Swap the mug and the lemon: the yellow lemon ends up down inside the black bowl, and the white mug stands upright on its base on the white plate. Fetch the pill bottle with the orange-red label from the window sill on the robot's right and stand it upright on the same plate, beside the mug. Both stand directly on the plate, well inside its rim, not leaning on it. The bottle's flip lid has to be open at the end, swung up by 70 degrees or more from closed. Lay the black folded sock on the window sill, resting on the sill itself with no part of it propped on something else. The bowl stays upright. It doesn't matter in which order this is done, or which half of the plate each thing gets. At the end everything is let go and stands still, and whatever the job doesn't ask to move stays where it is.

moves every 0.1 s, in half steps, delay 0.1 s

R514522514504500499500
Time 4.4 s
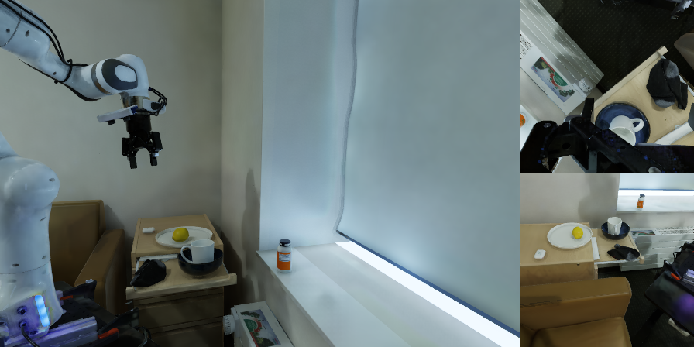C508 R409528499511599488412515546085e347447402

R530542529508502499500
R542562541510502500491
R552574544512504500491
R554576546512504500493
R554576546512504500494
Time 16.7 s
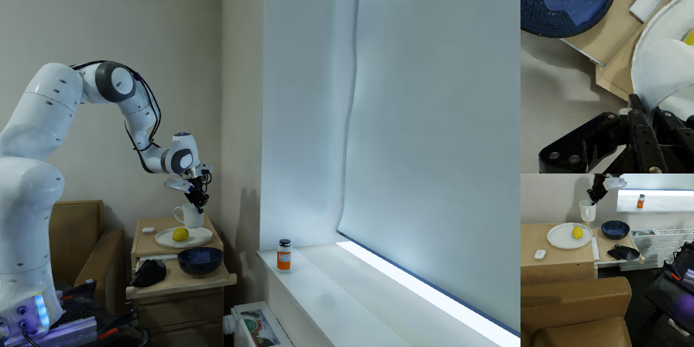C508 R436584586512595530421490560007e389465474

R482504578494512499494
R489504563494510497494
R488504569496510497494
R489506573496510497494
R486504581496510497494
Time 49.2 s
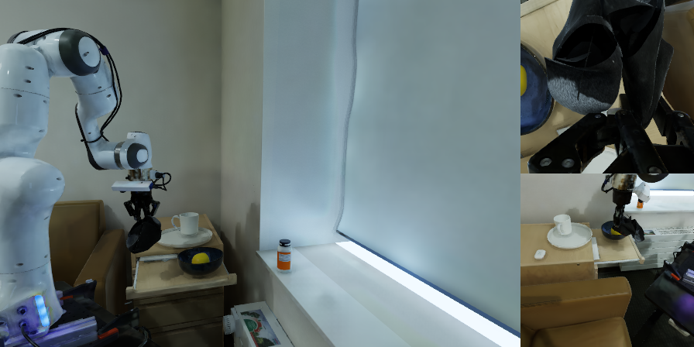C508 R389588544500600500401500513025e375449454

R501498506
hold
hold
hold
hold
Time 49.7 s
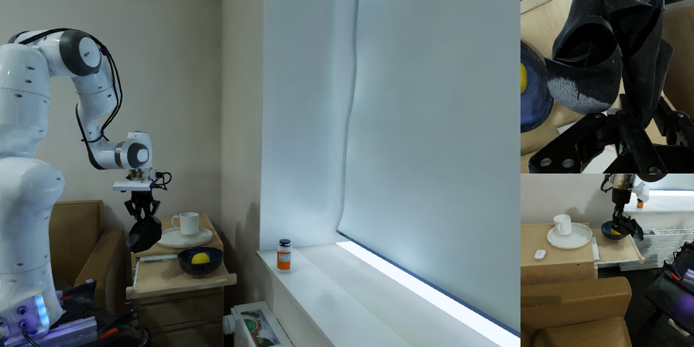C508 R389587545500600500401500513025e375449454

hold
R526500486
R554502474
R555502472
R568502464
R571500456500498498490
R578500449
R559498458
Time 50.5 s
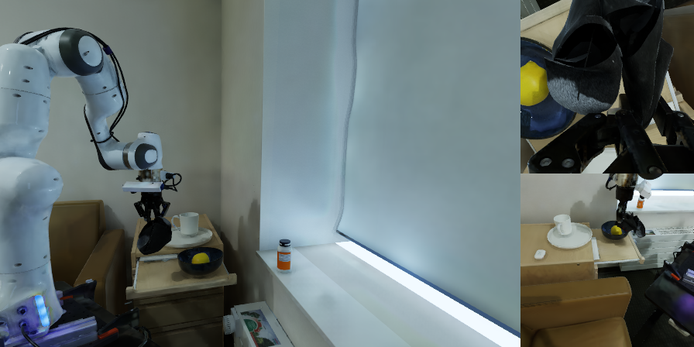C508 R401588541500600500401500513025e378449453

R561496457
R563494455
R574494448505498497490
R557492456
R559492454
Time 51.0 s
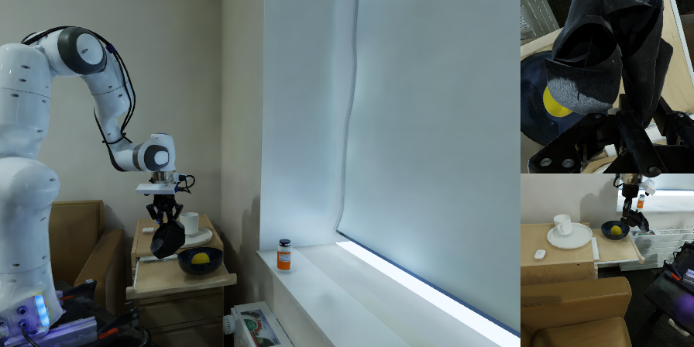C508 R416589534500600499401501513025e381449452

R561492455
R572490450
R557492458
R561492459503498496490
R563492459
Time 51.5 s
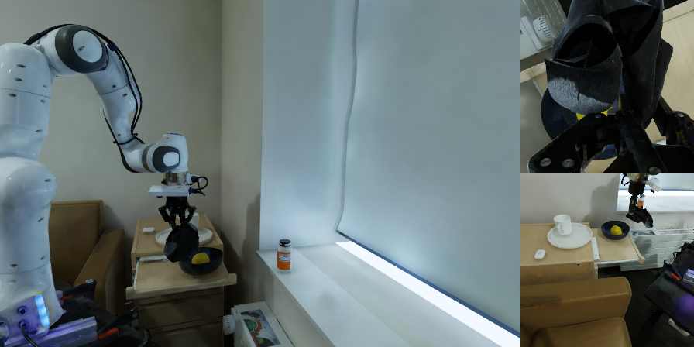C508 R429589528501600500401501514025e383449450

R573492456
R558492464
R564492465503498496490
R568492466
R578494463505498497490
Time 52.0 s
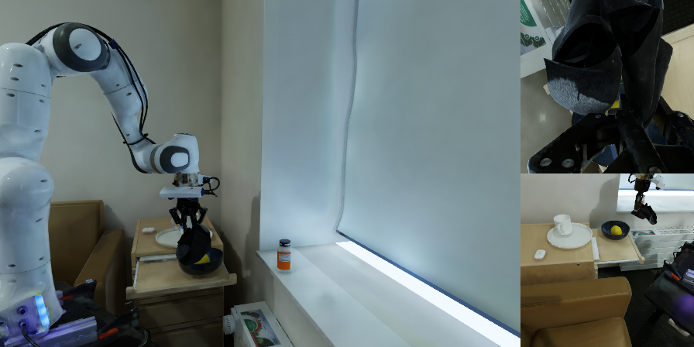C508 R441589521502600500401502513025e386449448

R563496471
R567500472
R571502472
R582504468503498496490
R564504475
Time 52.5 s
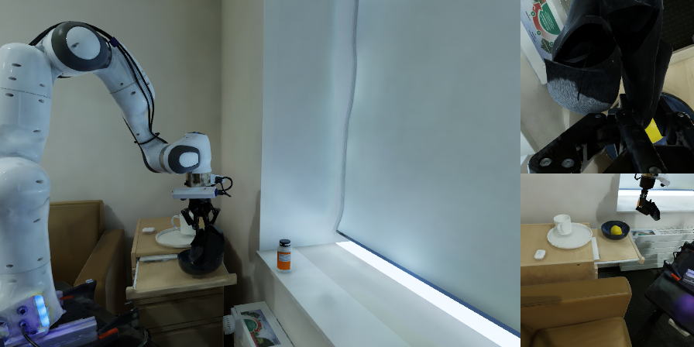C508 R454588514503600501401503513025e389450447

R569504474
R573504472
R584504468
R566504476
R569504472
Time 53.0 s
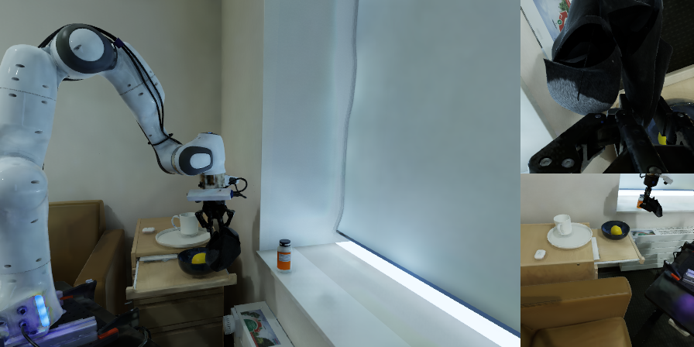C508 R467588508505600502401504514025e393451447

R571504472500498498490
R582504466
R563502473
R567504470
R569504470
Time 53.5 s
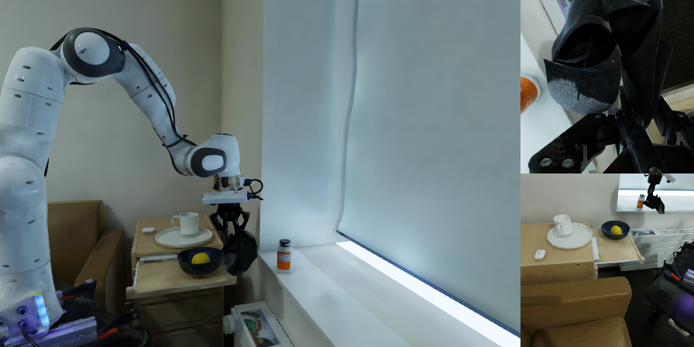C508 R480589502506600502401506514025e399454447

R580504465
R565502471
R567504470500498500490
R571506468
R580506465
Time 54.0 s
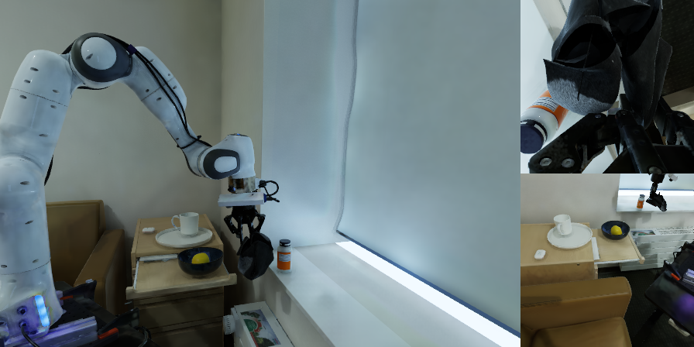C508 R493589496507600502401507513025e404457447

R565504473
R569506470
R573508471
R584508466500498500490
R567506472
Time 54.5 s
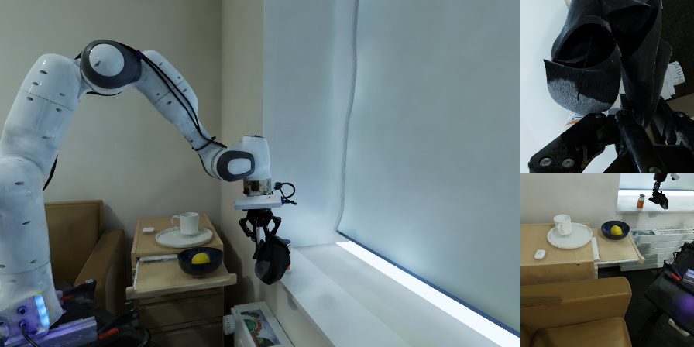C508 R506590490507600503401507513025e411461447

R569508470
R573510469
R584510466
R569508474
R573510471500498500490
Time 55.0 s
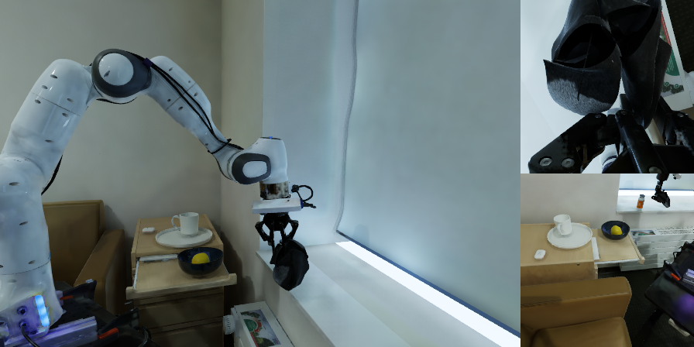C508 R519591483508600503401508513025e417467446

R575512471
R586512466
R569510472
R573512471502500500490
R579514469
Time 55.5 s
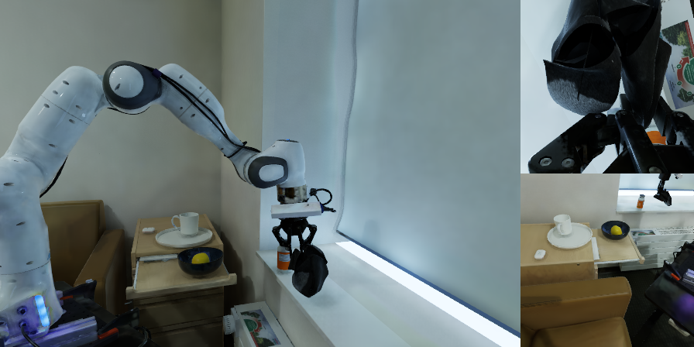C508 R531593478509600503401508513025e424474445

R588514467
R571510474
R577512473
R581514474500498498490
R591516471
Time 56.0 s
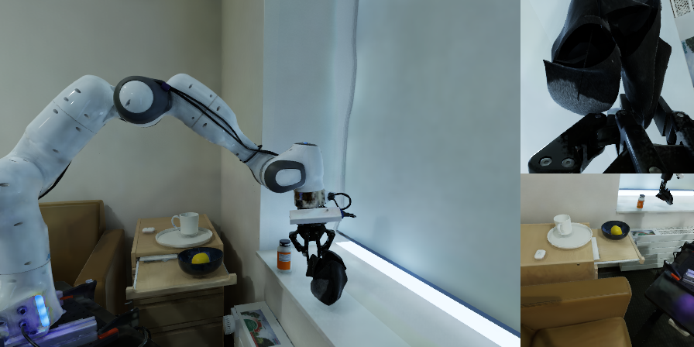C508 R543595472509600503401509514025e431482444

R572514478
R550530505
R529544533
R510552556
R497550562
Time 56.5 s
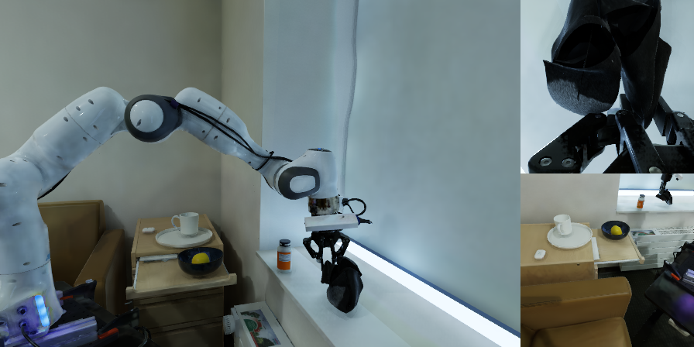C508 R551601472510599503401509512025e436491444

R496536552
R500530540
R504524529503506496490
R505524523503506496490
R505522519503506496490
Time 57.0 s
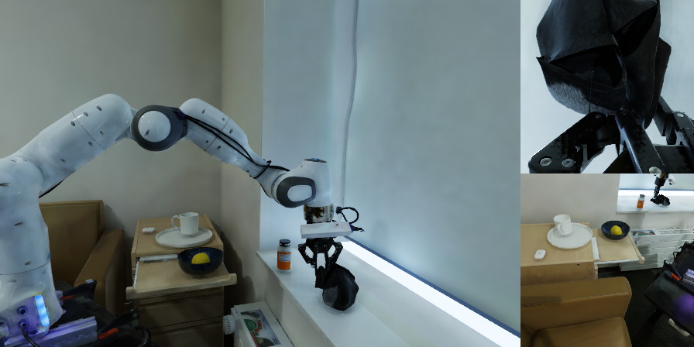C508 R548607479508600503401508511024e437496448

R508520515503506496490
R508518513501506496490
R508518511501506496490
R508518511501504496490
R509520509501504496490
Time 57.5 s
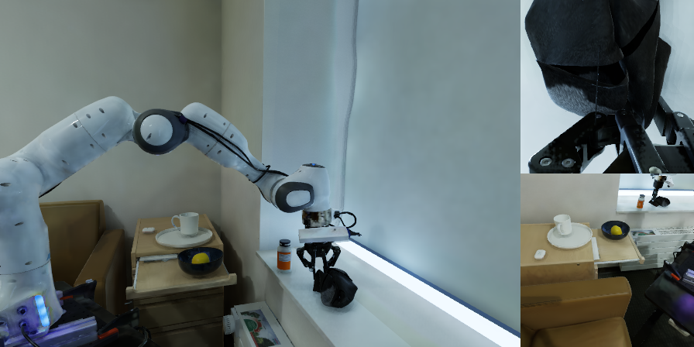C508 R547611481508600503401508511024e437498448

R509516509501504496490
R509514507501504496490
R509512507501504496490
R509512507501506496522
R509512505501506496522
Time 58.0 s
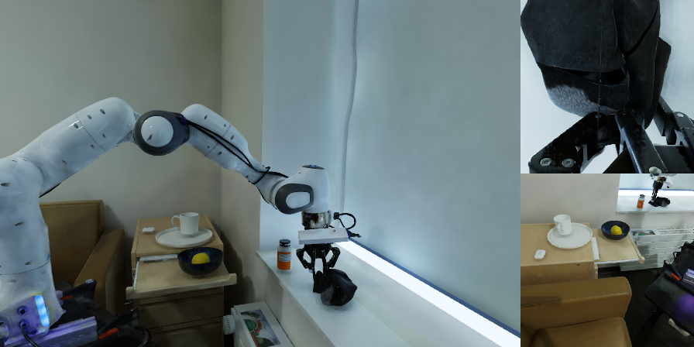C508 R547612482508600503401508511024e437499449

R509512505501504496522
R509508505500504498514
R508500501500502498506
R508494499
R504492499
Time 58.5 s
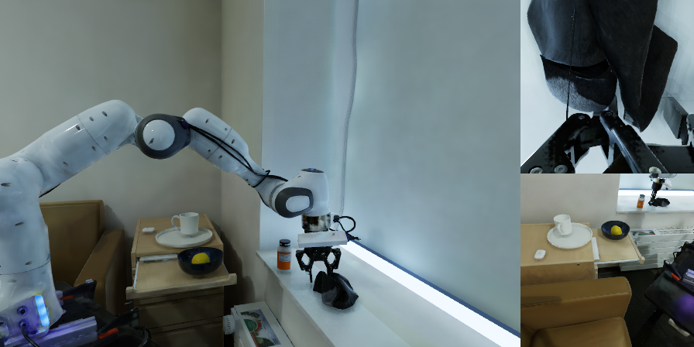C508 R548614483510599503401509513046e438500449

R501492496
R499496496
R497498495
R497498495
R497498495
R497498495
R497498495
R496498497
R494498497
R494498499
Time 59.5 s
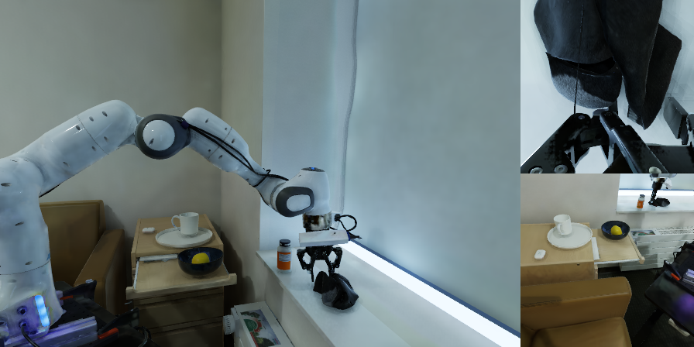C508 R549614483510599503401510513046e438500449

R494498499
R494498499
R494498499
R494498499
R494498499
R494498499
R496498499
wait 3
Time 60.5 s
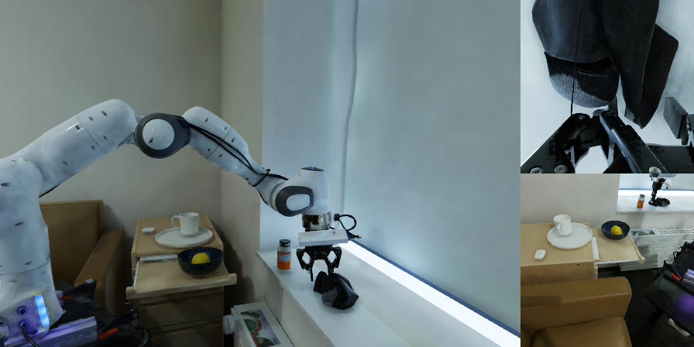C508 R548613483510599503401509513046e438499449

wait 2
R498470500
R494440499
R488406502502492500500
R481384505502484502500
R474392512501470504512
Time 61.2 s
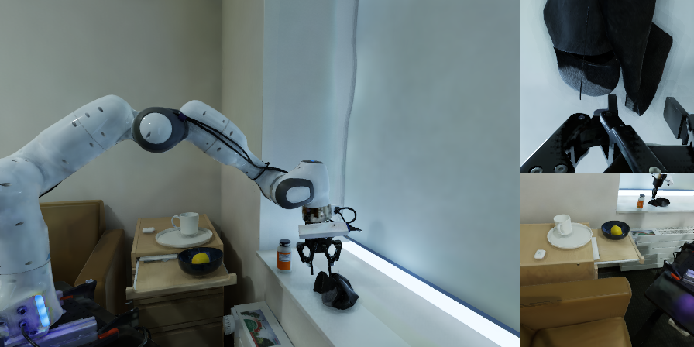C508 R548603483510599504401509511046e436494448

R469410516501458504512
R469434520503450505518
R471448520503446505509
R473456520503446505516
R477456521503446505508
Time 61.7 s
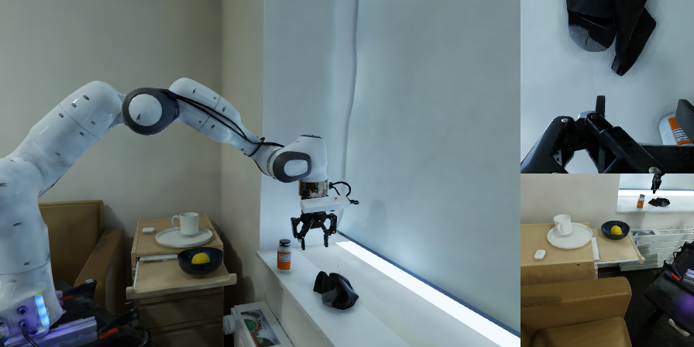C508 R543588487505600507402506483067e432484445

R476458525503446505513
R476460527503444505505
R477468529503444505508
R479474531503444505500
R481480532503446505505
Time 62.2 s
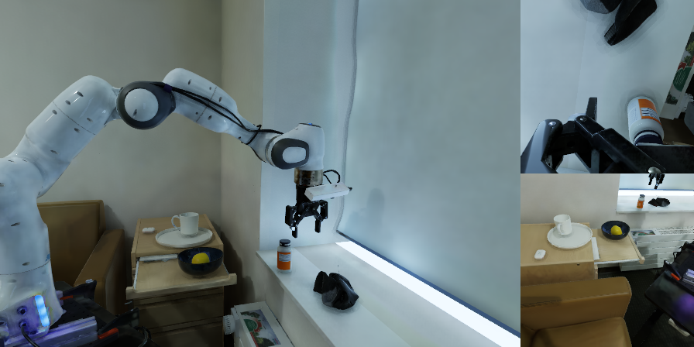C508 R536580492498600509413503451084e430481444

R483486534504446503500
R484490536504446503500
R484494538501446504500
R484500540501446504500
R486504540503446505500
